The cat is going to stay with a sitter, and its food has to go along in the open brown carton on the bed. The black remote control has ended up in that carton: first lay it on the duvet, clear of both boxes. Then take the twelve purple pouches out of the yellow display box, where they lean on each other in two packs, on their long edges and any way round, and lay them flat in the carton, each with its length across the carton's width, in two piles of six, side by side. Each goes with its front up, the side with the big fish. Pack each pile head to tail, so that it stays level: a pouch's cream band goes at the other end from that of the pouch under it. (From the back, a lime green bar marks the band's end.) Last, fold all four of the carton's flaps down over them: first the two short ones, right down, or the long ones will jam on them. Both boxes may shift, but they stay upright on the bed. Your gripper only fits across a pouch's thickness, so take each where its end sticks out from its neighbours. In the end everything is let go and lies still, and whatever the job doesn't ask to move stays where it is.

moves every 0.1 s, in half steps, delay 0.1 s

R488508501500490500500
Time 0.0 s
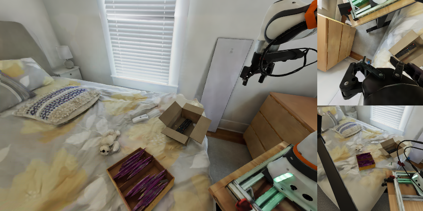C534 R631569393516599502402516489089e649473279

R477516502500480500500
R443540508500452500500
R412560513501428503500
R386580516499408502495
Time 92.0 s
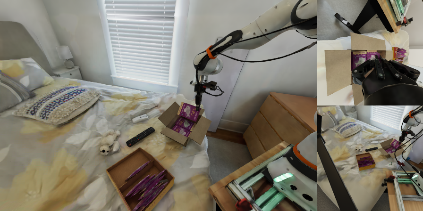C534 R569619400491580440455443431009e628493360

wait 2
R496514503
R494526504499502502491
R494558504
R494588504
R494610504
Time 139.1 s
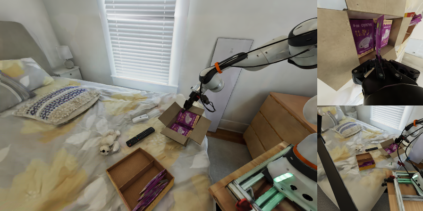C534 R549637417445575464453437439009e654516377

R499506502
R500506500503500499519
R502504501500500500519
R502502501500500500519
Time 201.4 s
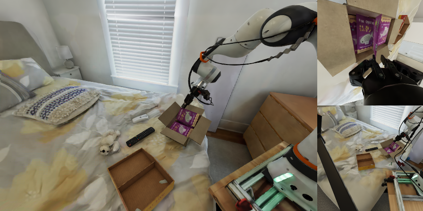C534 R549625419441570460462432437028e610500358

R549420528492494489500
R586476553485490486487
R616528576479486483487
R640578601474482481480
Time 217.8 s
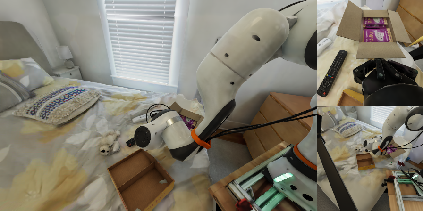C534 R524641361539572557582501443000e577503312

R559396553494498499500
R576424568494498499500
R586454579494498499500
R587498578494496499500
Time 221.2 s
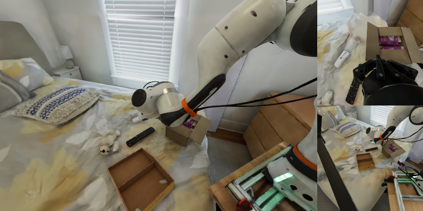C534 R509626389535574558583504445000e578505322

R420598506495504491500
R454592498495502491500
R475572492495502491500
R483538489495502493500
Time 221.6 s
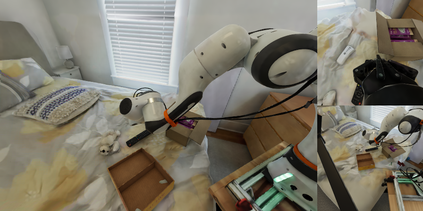C534 R501638391536573558583503445000e570518324

R487510489494504495500
R490494489495504496500
R493490488494504495500
R496490485494502495500
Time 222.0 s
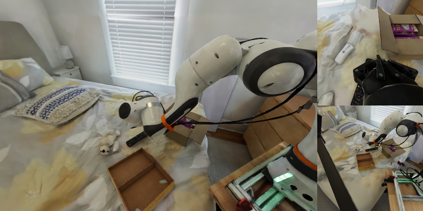C534 R499642392536573558583503445000e568523325

R499494484495502493500
R498496486496502494500
R498498490
R496500494
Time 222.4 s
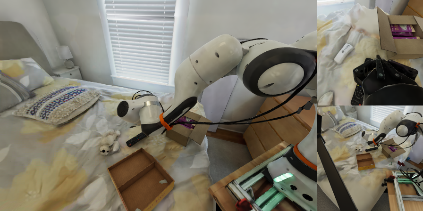C534 R499641391539573556582500443000e568524325

hold
hold
hold
hold
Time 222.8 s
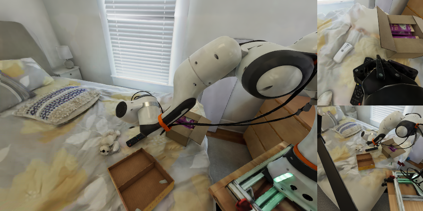C534 R499641390539573556582499443000e568525324

R501498503
R503498504
R503498504
R503498504
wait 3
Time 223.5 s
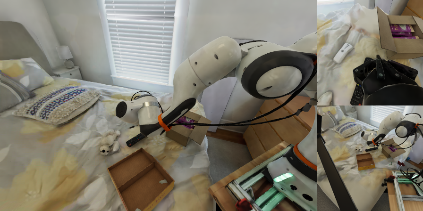C534 R499641390539573556582499443000e568525324

hold
R505508507
R510516516
R520532532
R527546546498500504500
R524546547
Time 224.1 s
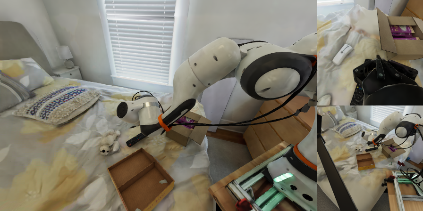C534 R501643393540572556582499443000e568526325

R523538544
R517498528
R510464511
R513430495
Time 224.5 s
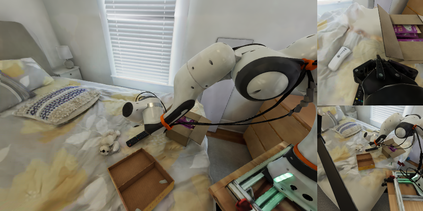C534 R504646399541573555581499442000e568526327

R522406482
R547402467
R569406453
R590422443
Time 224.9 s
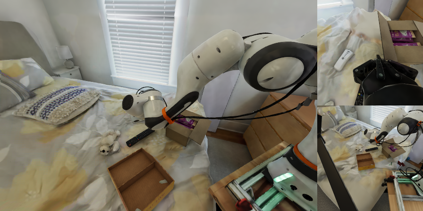C534 R505636398539573555581500442000e571519326

R601436438
R610460438
R614480439
R609510444
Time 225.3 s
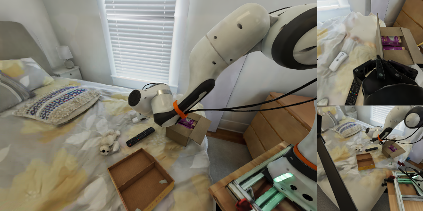C534 R518628390541573554581498442000e578505323

R600534449502496505500
R578548458502496505500
R558554468502496505500
R535544479502496505500
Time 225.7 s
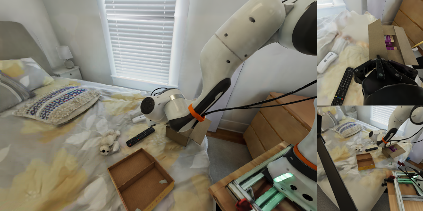C534 R529634384541573554581497442000e581500321

R520534487502496505500
R507520495502496505500
R502514496503496504500
R502512496503496504500
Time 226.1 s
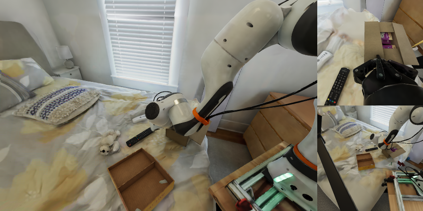C534 R532638383541574554581498441000e581500321

R501510498503496504500
R499510497503496504500
R499508497503496504500
R499508497503496504500
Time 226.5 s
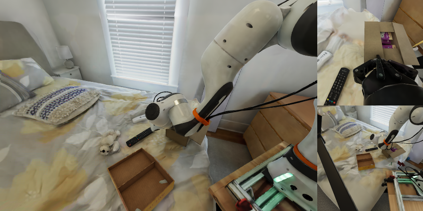C534 R532638383540573555581498442000e581500321

R501508498
R503506499
R504504500
R506502501
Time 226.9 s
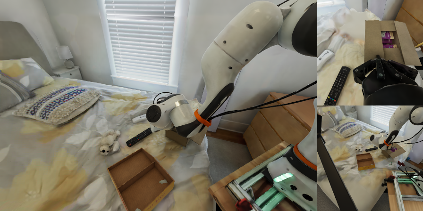C534 R532639382538573556582500443000e580500321

R506502501
R506500501
R506486501
R506470501
R514442489
R522416477501500498500
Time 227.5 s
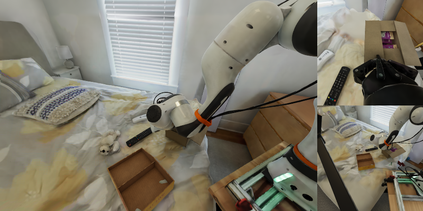C534 R532638383539573556582500443000e582499320

R547426440504500495500
R569444407508500493500
R593472372511500490500
R607494352515500487500
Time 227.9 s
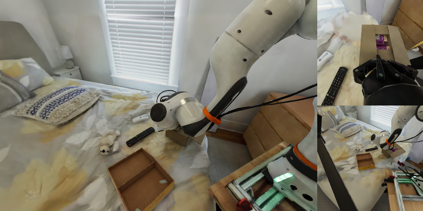C534 R538633376540572557582500443000e585494317

R603514361517498488500
R593526376516498490500
R562544419512498493500
R535560455511500496500
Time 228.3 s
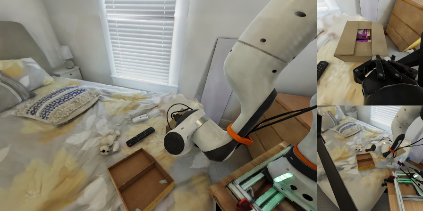C534 R554639354543567561582499443000e585492309

R511558486508500497500
R496552500e461544512
R482532505e473532514
R474516503
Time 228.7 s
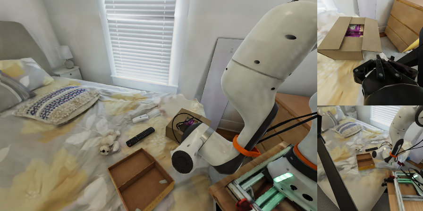C534 R560647350544563563582499443000e581496307

R470504501
R470498501
R473496500
R476496499
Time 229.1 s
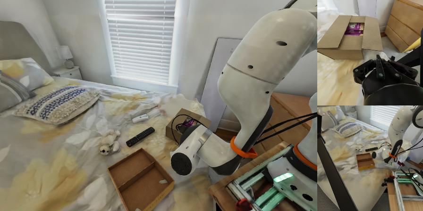C534 R559649351544563564582500443000e580498308

R481496502
R489496504
R496498503
hold
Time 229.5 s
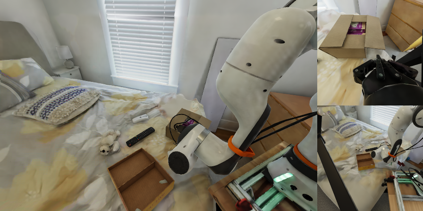C534 R556648351543564563582501443000e580498309

hold
hold
hold
hold
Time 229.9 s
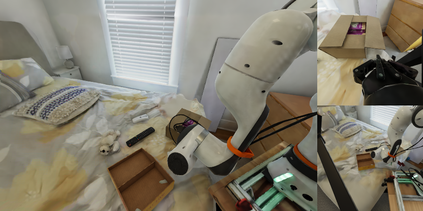C534 R557649351544563564582500443000e579499309

hold
R506506512
R510514520498500499500
R521530539497502496500
R529544554
R529538550
R526528537
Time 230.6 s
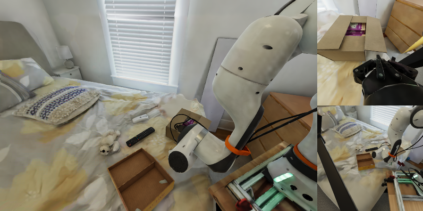C534 R560652356546562564582499443000e578501311

R529488509
R530454488
R530418479
R529390476
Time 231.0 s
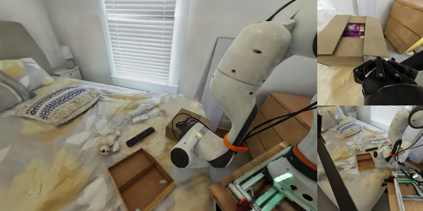C534 R563652359547562563581498442000e579501313

R511372487
R496368498
R477384516
R464402529496504500500
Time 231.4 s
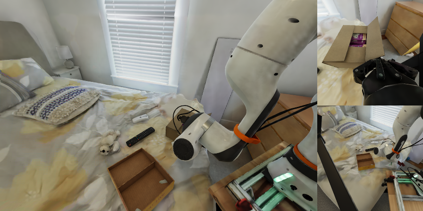C534 R561637359545562565583499444000e587491312

R454438544494504499500
R443466559494506499500
R439506566494506499500
R439538566494506499500
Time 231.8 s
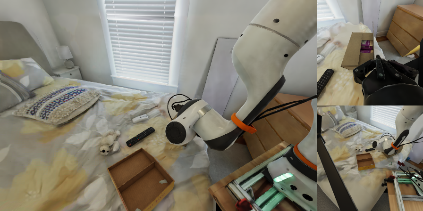C534 R551626368544562565583500444000e590488313

R450566549495506497500
R459584534496504498500
R470582516
R479570507e456552517
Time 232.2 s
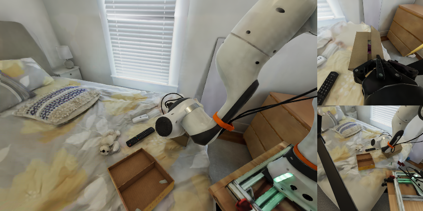C534 R546633374546562564582498443000e585494316

R485546504e475532515
R488528503496502505500
R488514501497502505500
R489508499497502505500
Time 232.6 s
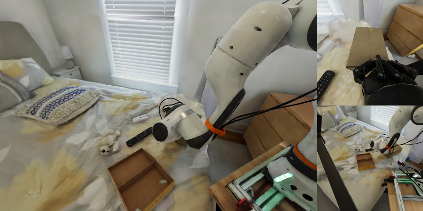C534 R545638375547561563582496443000e581499318

R492506498497502505500
R493508497
R495508497
R497506496
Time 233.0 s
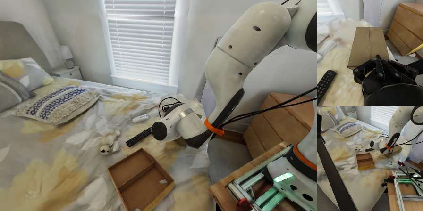C534 R544638375546562563582497443000e581499318

R499506497
R499506497
R501504498
R501490498
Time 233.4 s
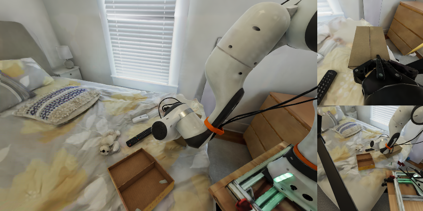C534 R544639375546563563582498442000e581499318

R503474499
R503434499
R504396497
R506354496498500499540
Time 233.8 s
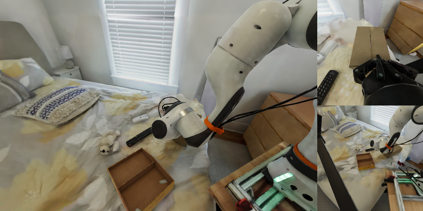C534 R543637376545563563582499442000e582498318

R515326492497500496540
R524330487498500495540
R532346484496500494540
R536386482496500494540
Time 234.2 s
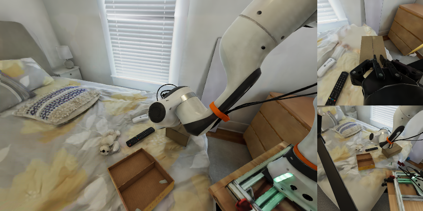C534 R539614377544563564582502442030e592488316

R537418483496500494540
R536452484497500492540
R534472485495500491540
R532482484495500491531
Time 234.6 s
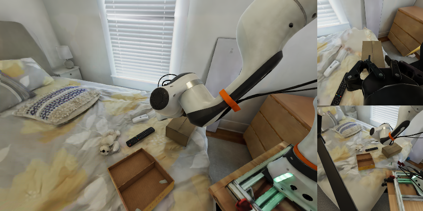C534 R540606377543564564582502443068e598483315

R528484484495502491522
R527484486497502492512
R524482487497502492500
R520484487
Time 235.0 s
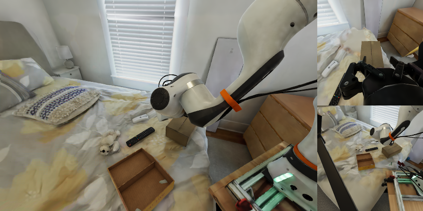C534 R542606376545563563582500442089e599482314

R513486491
R508490493
R504494497
hold
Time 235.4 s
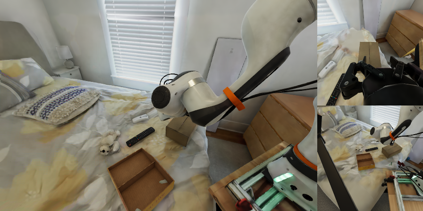C534 R544604375546563562581498442089e600481314

hold
R497504501
R497504501
R498502504
R498502504
R498502504
R498502504
R498502504
R498504504
R497504501
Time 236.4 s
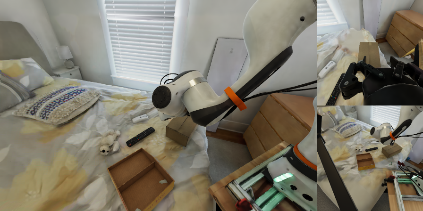C534 R544604375546563562581498442089e600481314

R497504501
R496504500
R496502500
R497502501
R496500503
R496500503
R495500502
R496500500
hold
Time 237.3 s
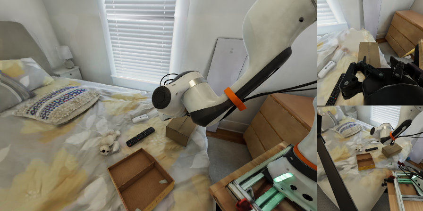C534 R544604375546563562581498442089e600481314

hold
hold
hold
hold
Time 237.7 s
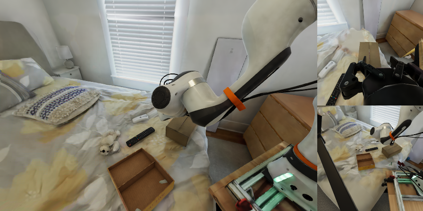C534 R544604375546563563581498442089e600481314

hold
hold
hold
hold
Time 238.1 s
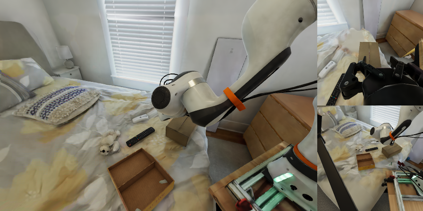C534 R544604375546563563581498442089e600482314

hold
hold
hold
hold
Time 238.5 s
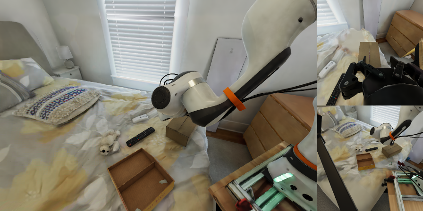C534 R544604375546563563581498442089e600482314

done
